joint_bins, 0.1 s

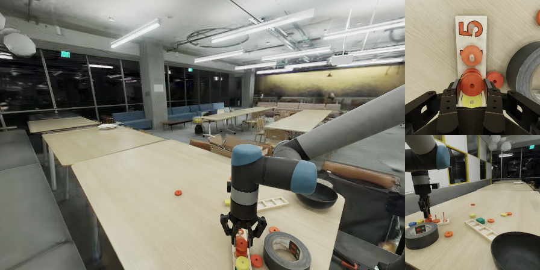R joints -180 -82 119 -126 -90 71, 471 130 66, -1 0 -100, -95 -32 1, 34. Camera 401 542 511, 42 -87 -26, -90 -43 -1

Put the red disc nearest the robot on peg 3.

128 128 128 128 128 128 0
